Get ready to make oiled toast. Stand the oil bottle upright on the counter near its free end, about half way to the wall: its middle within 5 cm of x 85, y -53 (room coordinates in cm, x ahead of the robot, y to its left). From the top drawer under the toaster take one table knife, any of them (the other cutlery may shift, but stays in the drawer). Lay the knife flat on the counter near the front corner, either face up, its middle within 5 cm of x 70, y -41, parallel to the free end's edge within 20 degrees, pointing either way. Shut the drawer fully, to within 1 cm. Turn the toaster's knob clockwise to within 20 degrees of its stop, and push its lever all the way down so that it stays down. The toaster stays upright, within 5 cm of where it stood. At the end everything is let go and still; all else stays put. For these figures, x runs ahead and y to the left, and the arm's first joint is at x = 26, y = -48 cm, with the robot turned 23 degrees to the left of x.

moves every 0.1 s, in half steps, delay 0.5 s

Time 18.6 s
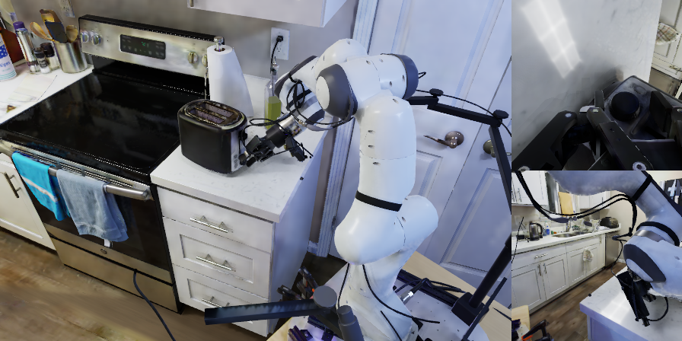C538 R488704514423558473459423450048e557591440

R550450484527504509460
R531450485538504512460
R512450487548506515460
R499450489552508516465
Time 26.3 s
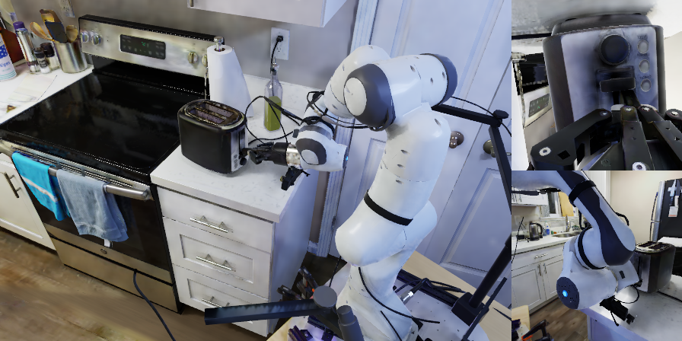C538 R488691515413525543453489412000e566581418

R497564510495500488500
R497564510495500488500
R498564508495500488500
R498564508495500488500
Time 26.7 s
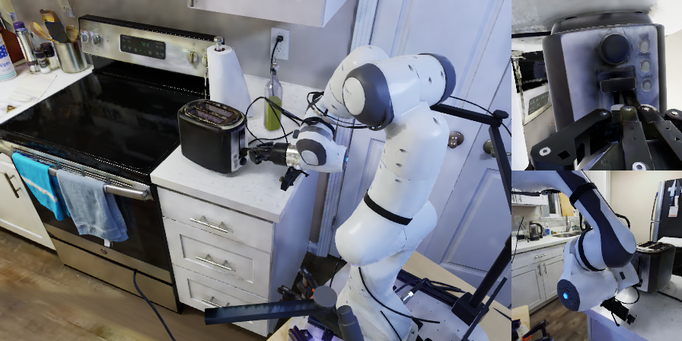C538 R488691515413524544453489412000e566581418

R503520505495500488500
R508478500495500488500
R533456486495500488500
R555432471496500491500
R570436494498502493540
R580452519497502495540
R572472533497502497540
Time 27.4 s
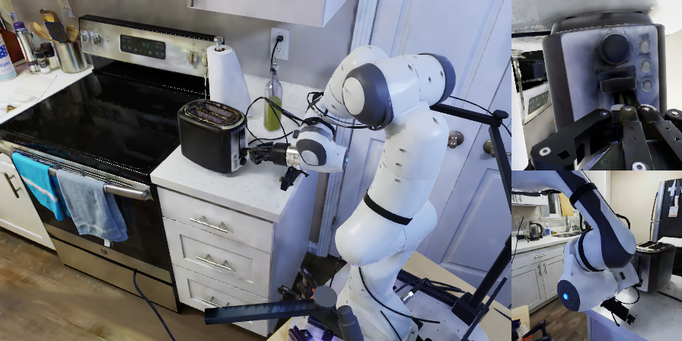C538 R488691515413525544453489412000e567580417

R562490554495502497540
R553498566497500497540
R548498577497500497540
R546504591497502497540
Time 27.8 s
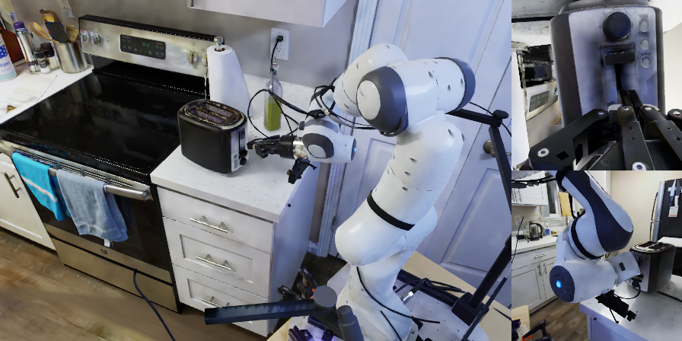C538 R498681516414527544452491412017e572579409

R547510597497506497540
R539514593495506497531
R537518595495512495522
R538518599498518493513
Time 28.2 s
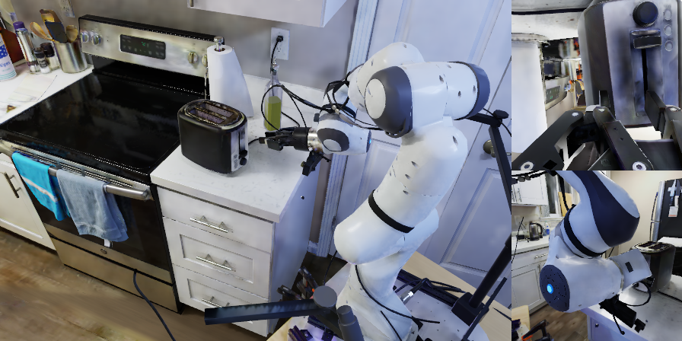C538 R506679521415527545451491413048e574579409

R529518586498518493500
R531520593498528491500
R534522600501536490500
R524520583501530490500
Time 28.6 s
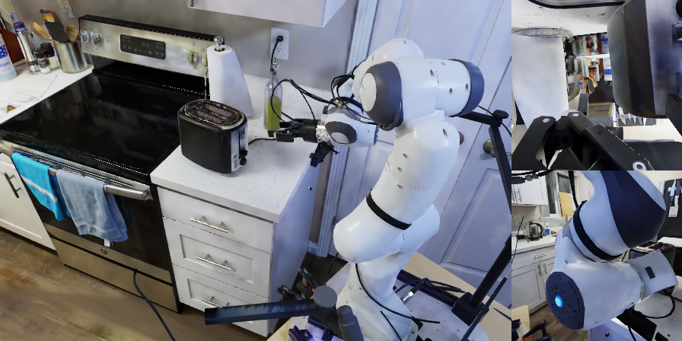C538 R515678534418528550446492416086e573580414

R518524579503528488500
R513524576501528488500
R513524576502530486500
R505524559501520488500
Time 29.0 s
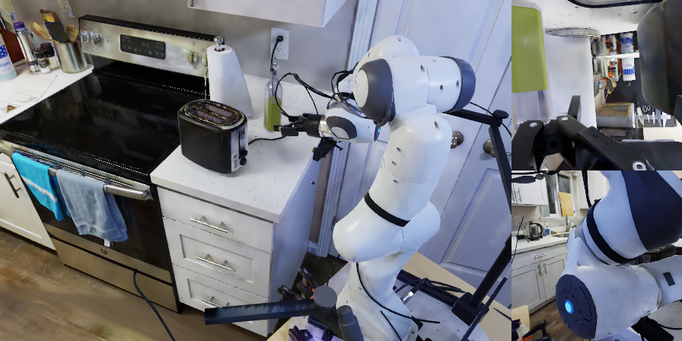C538 R521678543425528559437492423088e572580418

R501524552501518488500
R502524548501516490500
R502522546499516489500
R499522543499514489500
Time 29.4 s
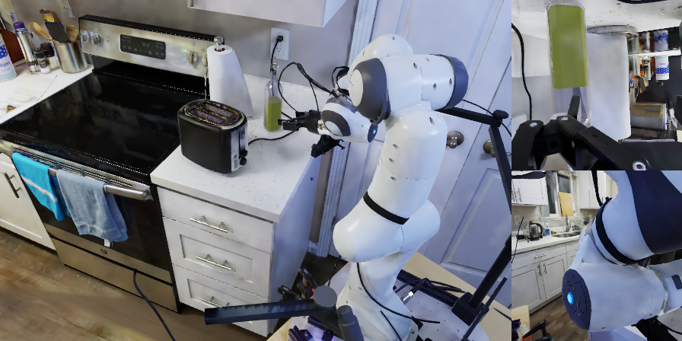C538 R526679553436528572424495435088e570581422

R497520541499512489500
R496520538499510489500
R497520536499510489500
R495522534498510491500
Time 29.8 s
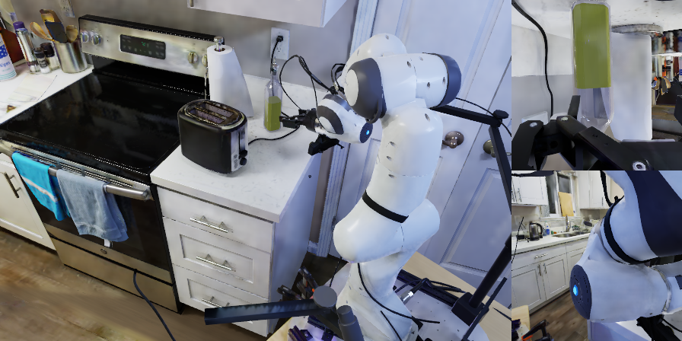C538 R528679558442528576420496440088e569582424

R492522529498508491500
R490522522498506491500
R489520518496504491500
R488518515496502491500
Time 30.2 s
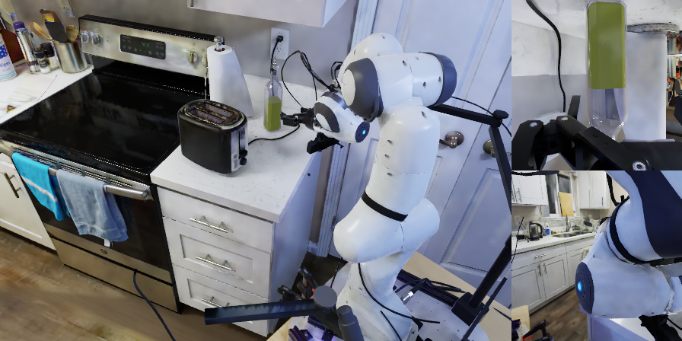C538 R530680562447528580416498445088e567583426

R486516515496502493500
R486516515498500493500
R486516513498500493500
R491514510
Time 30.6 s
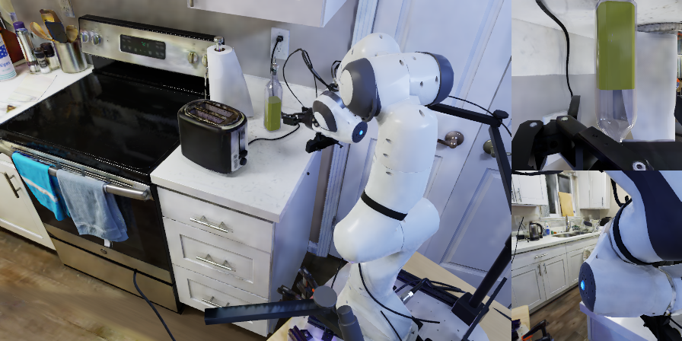C538 R530680563449528581415499448088e567583427

R497508505
hold
R504498499
R504496499
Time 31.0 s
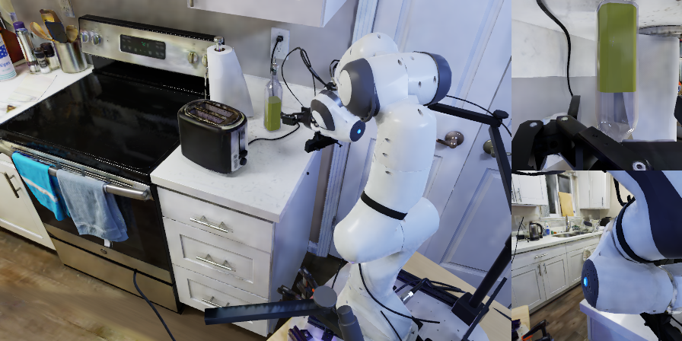C538 R529682564450531581415500448088e566584428

R503496497
R503496497
R503496497
R503496497
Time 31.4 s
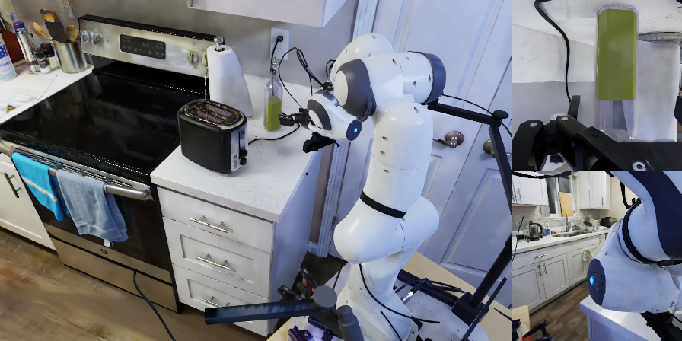C538 R528683565451532581415501448088e565584430

R503496497
R503496497
R503496497
R503496497
R503496497
R503496497
R501498496
R501500496
R499502496
R499502496
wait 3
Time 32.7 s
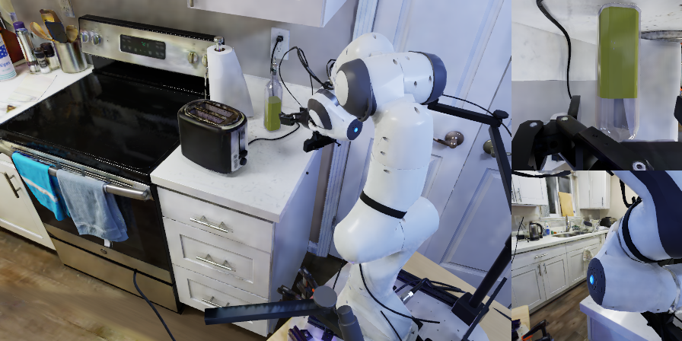C538 R529682565451531581415501448088e565584429

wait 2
R493504511
R487508519
R472516544
R457526567
R456530571
R448538586
R444542593
R446536595
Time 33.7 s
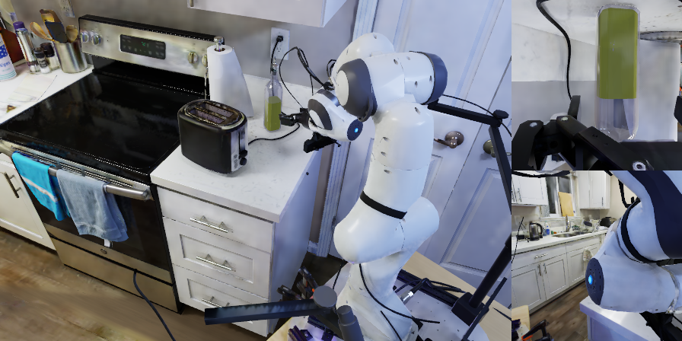C538 R529682565451531581414501448088e565585430

R446532593
R450530588
R453526583494502500500e447554560
R460524572493504502500e451548551
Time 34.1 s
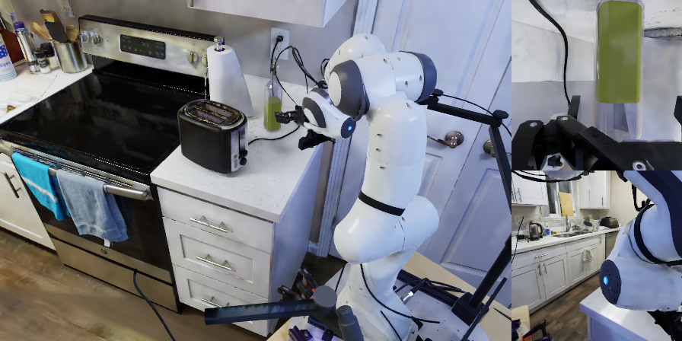C538 R523684574450530581415502447088e561588437

R468522560493504502500
R476522545494502500500
R485520533494502500500
R491518527494502500460
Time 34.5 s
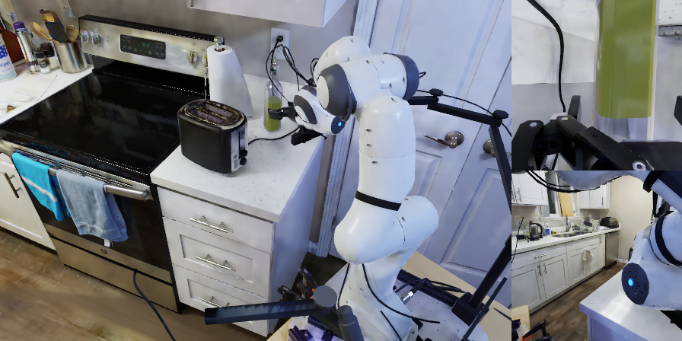C538 R517685583450529581415503447088e557592443

R494518521494502500460
R493518519494502500460
R491518518494502500460
R492518516496502501460
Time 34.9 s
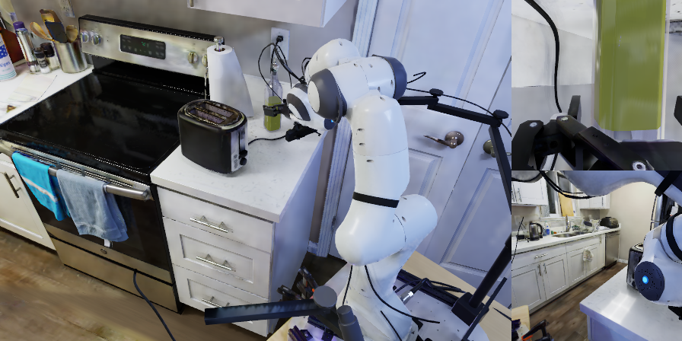C538 R514686587450530581415503447088e554595446

R493518511496500501460
R497518505496500501460
R498518499496500499460
R501518496
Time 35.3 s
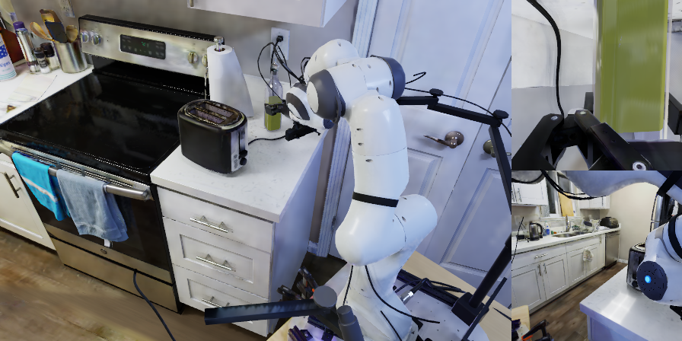C538 R514685589451530582415502448064e553597448

R502518492
R502518492
R503518490
R503506488
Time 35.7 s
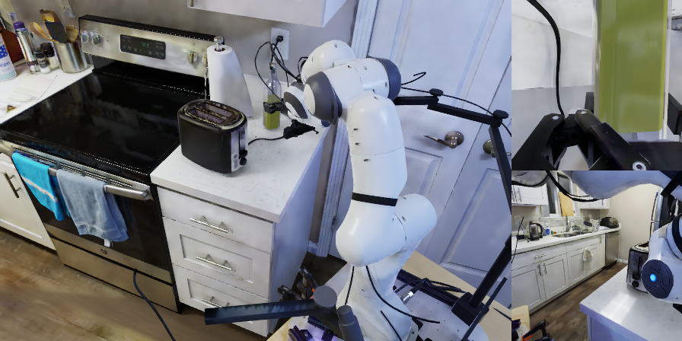C538 R513685591451530582415501448065e552598448

R506492487
R507464483
R509436480
R508436479
R507438481
R502438486507498504490
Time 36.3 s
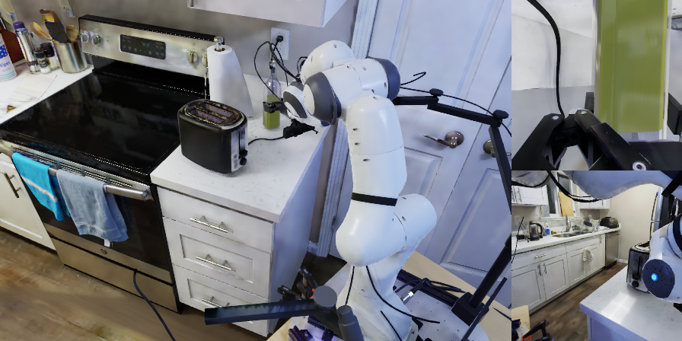C538 R513685591451531582414501448065e552598449

R499438487509498506490
R499438487509498506490
R499438487509498506490
R499440487509498506490
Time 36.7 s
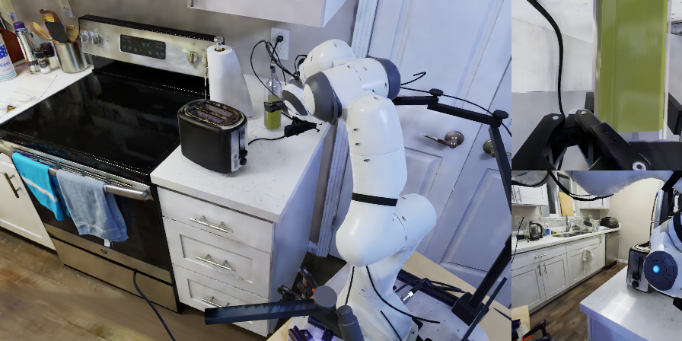C538 R514685590453536581414501449064e552597448

R499444487507498506490
R499456489507498504490
R498472493505496503490
R497488497
hold
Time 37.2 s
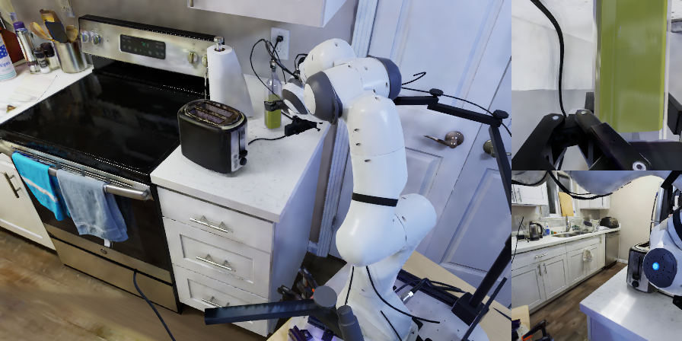C538 R514683590452535581414501449064e552596447

R499508504
R500508506
R500506508
R500504508
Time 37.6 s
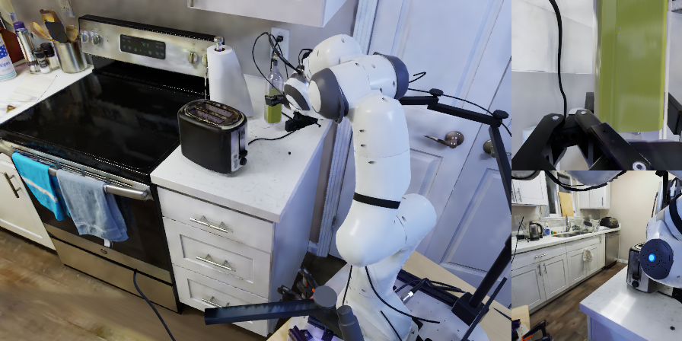C538 R514676588451531581414500448064e554594444

R500504508
R500504508
R498504508
R498504508
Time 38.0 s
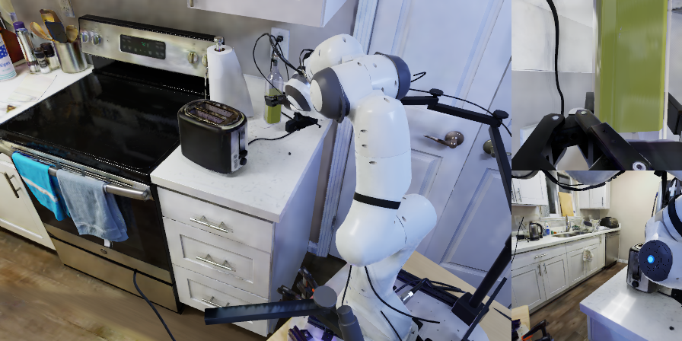C538 R514677588450531581415500448064e555593443

R498502508
R498498508
R498498506
R501498504
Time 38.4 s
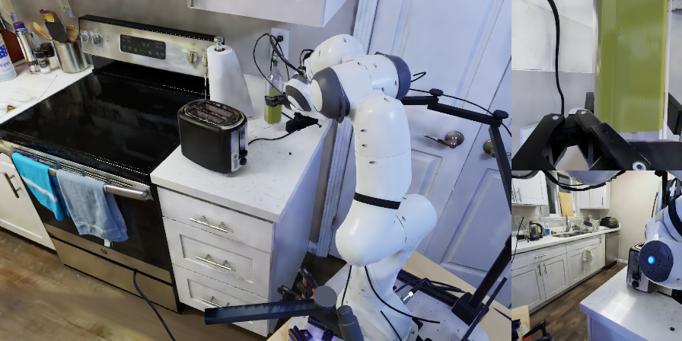C538 R514677588450531581415500447064e555593444

hold
hold
hold
hold
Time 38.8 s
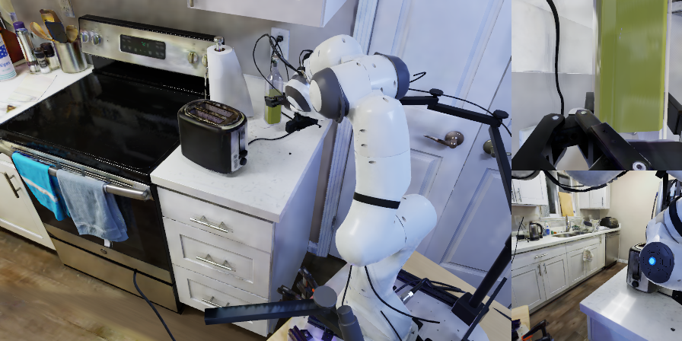C538 R514678588450531581415501447064e554594444

R507500487
R511500476
R524502448500498500490
R536502420
R539496409500496500490
R543488393501494502490
R543480385501492502490
R544480379503490503490
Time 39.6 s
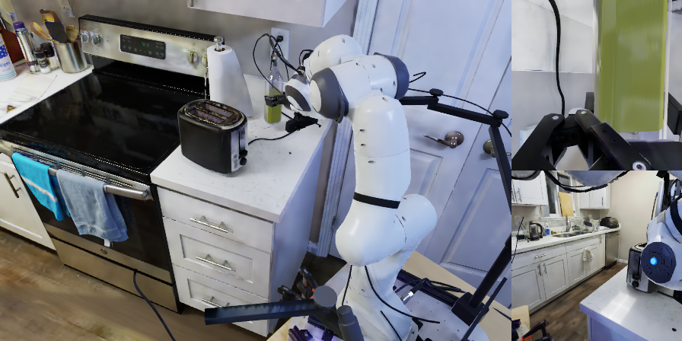C538 R514678588450532581415501447064e555593444

R544482373503490503490
R544484371503490505490
R543484371503490505490
R541484368503490505490
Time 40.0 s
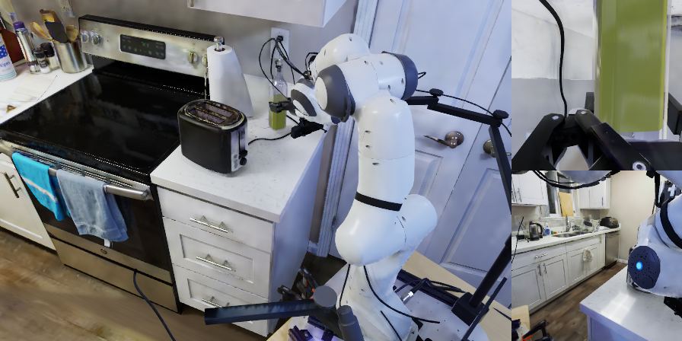C538 R520680579450533580416501447064e558590439

R540484372503490505490
R536482379503490505490
R527482399503492505490
R518494418505494505490
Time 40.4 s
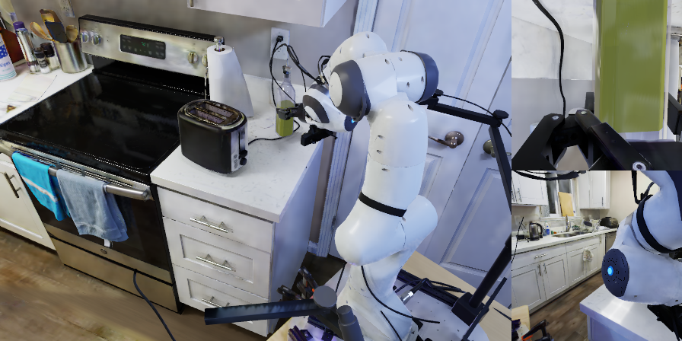C538 R526680567448533578417502444064e564585430

R511506435505494505490
R506516446503494505490
R505512458503496505490
R503510466503498505490
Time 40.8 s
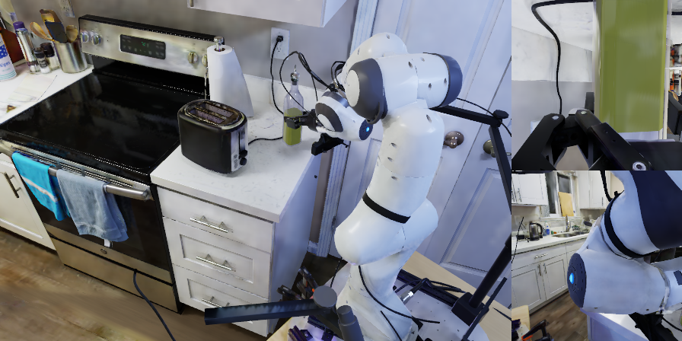C538 R532681554445534576419502441064e570581421

R503508474503498505490
R502510478503498505490
R503510482
R502512484
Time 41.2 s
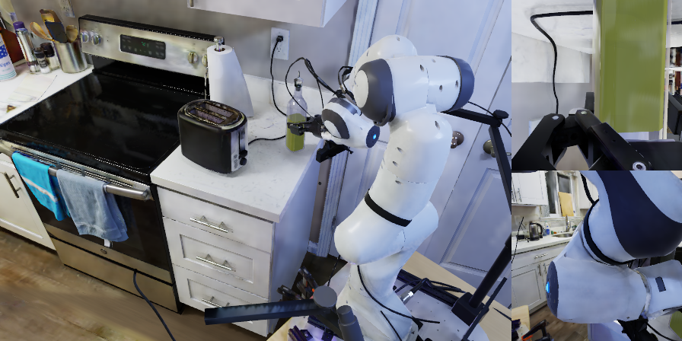C538 R534684548444534576420501440064e572580418

R504516485
R504518486
R504518485
R505518483
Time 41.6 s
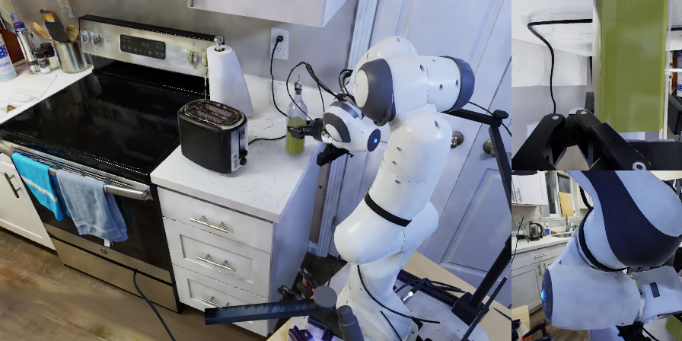C538 R533685547443533575421501439064e572580418

R505518483
R505518483
R505518483
R505518481
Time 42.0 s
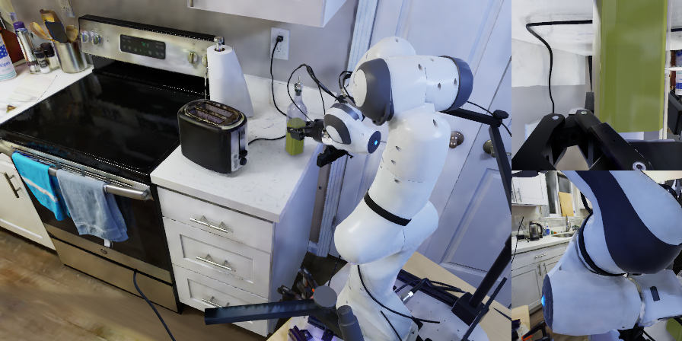C538 R533685547442532575421501439064e572581419

R505518483
R505518483
R502518484
R502518484
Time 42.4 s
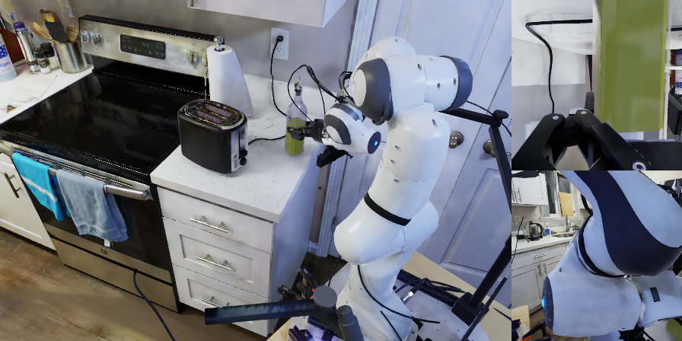C538 R533685547442531575421501439064e572581419

R502518486
R502518486
R501518488
R499518489
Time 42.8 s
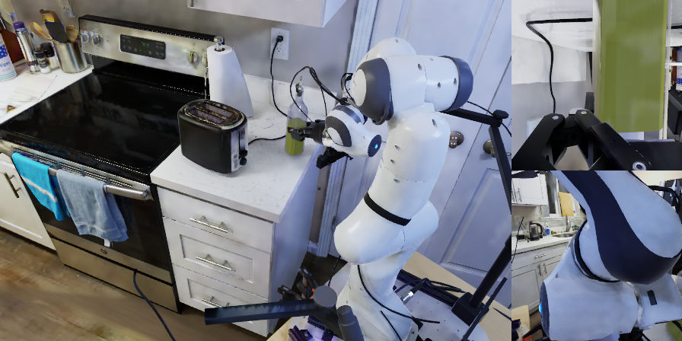C538 R534685547442529576421501439064e572581419

R499518489
R498518491
R500518492
R500510494497500497524
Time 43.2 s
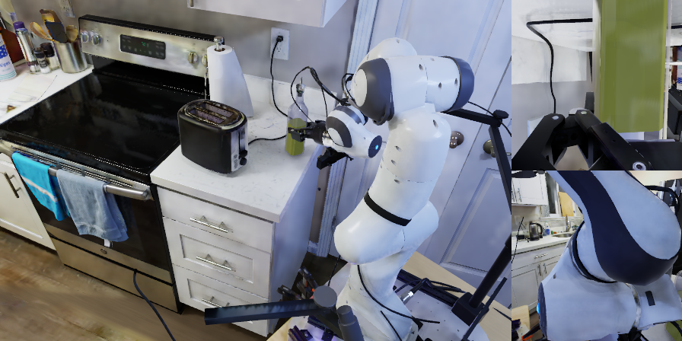C538 R534685546442529576421501439064e572580419

R501502496497500497524
R509496488497500497524
R517482484499500498516
R532470465499500498507
R543462445
R542460445
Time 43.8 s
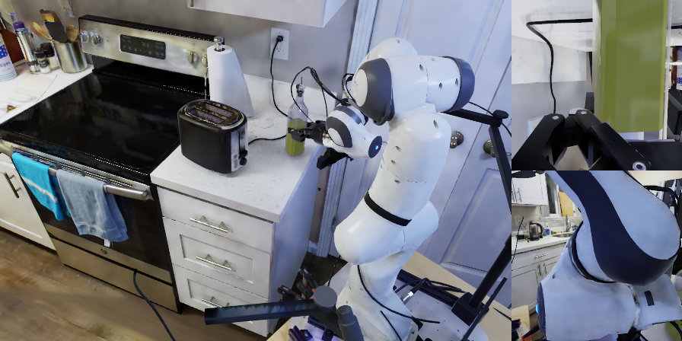C538 R534686545442530576420501439072e572580418

R538462436495494503500
R533470430489490501500
R516484432475484502500
R502496436465480499500
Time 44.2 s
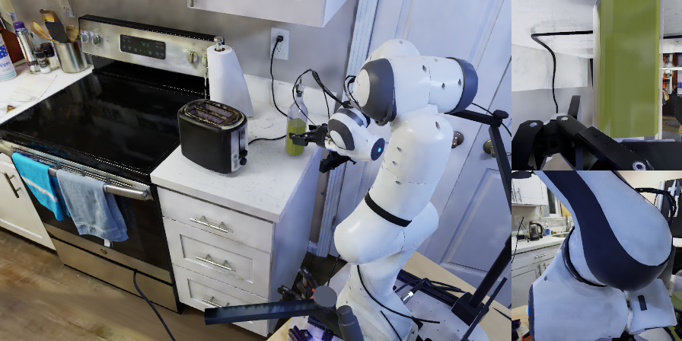C538 R538688541443533576420501440088e574580415

R488504443459476499500
R482512450455476498500
R477518453453476496500
R475520454454478494500
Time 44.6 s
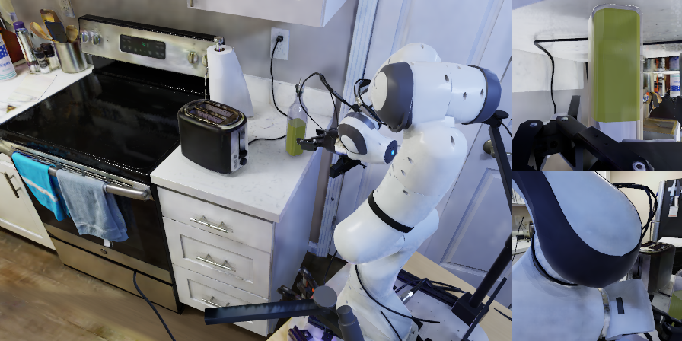C538 R542688529439538569424497435088e580579406

R465516453457478491500
R456514453460478487500
R445510450461478482500
R439506451465480476500
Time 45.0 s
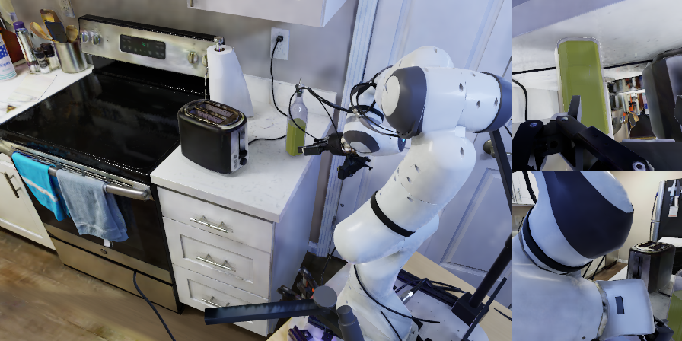C538 R540692520432551552433484428088e581579402

R430498451472480472460
R426490451477482469460
R444484471486488476460
R445480473491490473466
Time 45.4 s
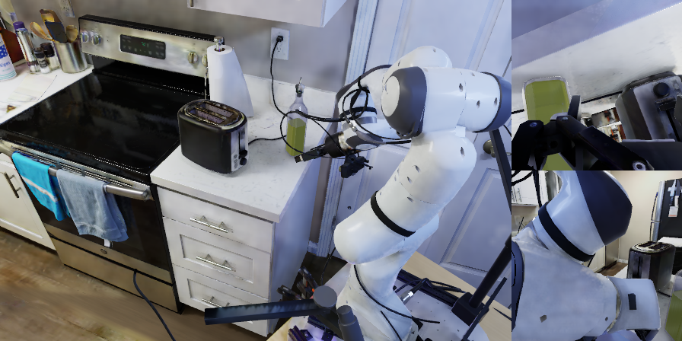C538 R535697511430564531441472424088e581579402

R443478473494492469475
R446478475496492470484
R437476473499492467494
R431474471501492465500
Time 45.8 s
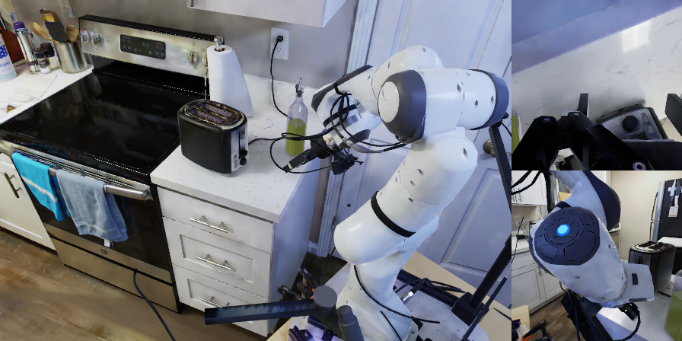C538 R524700500436576512447468421065e579579400

R432472476503492466500
R426470474503492466500
R422468475503492466500
R423470478502492468500
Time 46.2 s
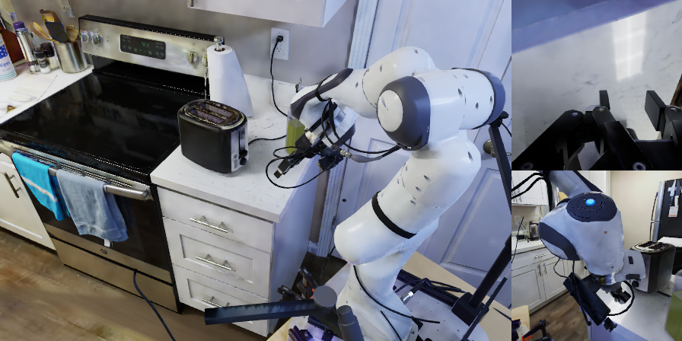C538 R515700492449586502450472418040e577579397

R418470472499490467500
R417470470499490465500
R419474477499492467500
R413476477499492465500
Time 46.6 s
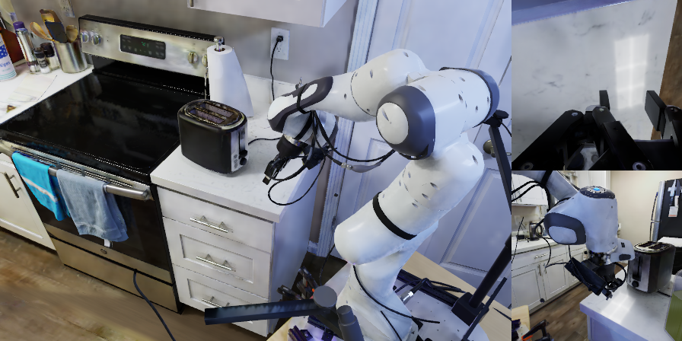C538 R506699484465594499452481414040e574579394

R409480476497490464500
R412482479499492467500
R406486479501492465500
R402492478503492466500
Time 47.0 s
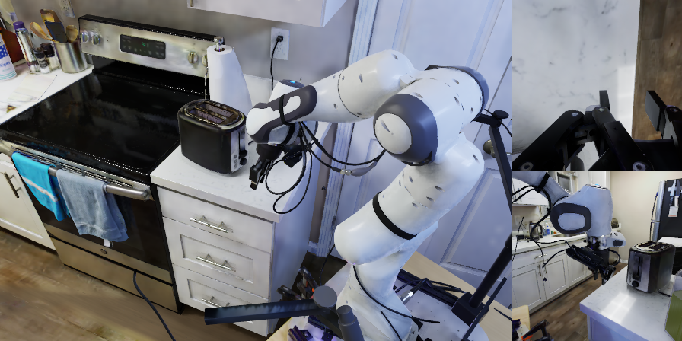C538 R498698477479598496456487411040e571579394

R414492488503496472500
R410500489509496473500
R407506490513496473500
R405518493522498473500
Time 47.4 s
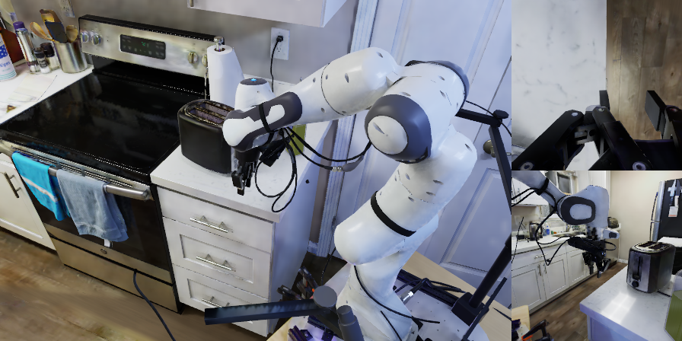C538 R488697469499600494462495408040e565579399

R401528492528498474500
R404542502534500480500
R409550509540502484500
R416562519546504489500
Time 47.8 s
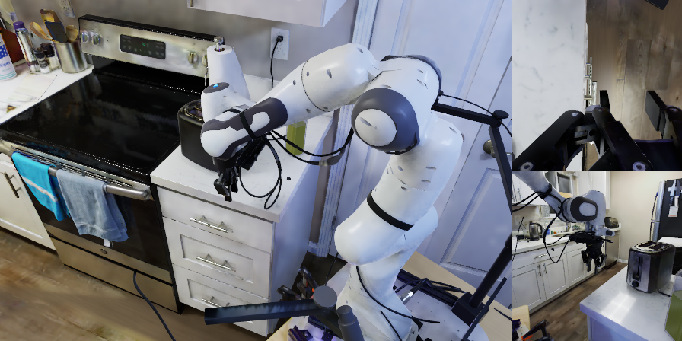C538 R479699465515599499467504406040e558581407

R421568525551506495500
R424574528554506500500
R425578532555506502500
R435552528540506504500
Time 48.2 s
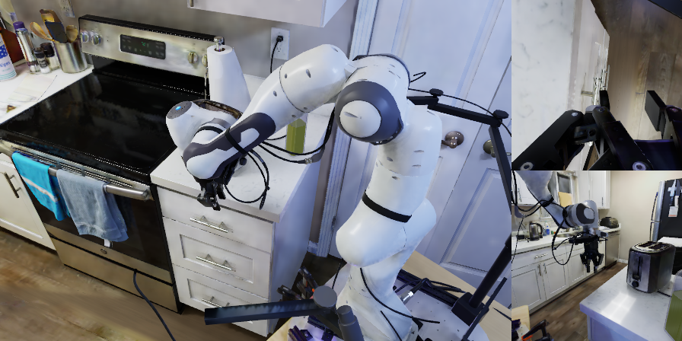C538 R471706462526596513472521406040e551583414

R437548529538506504500
R438540531538506506500
R440536532540506506500
R444526523531506508500
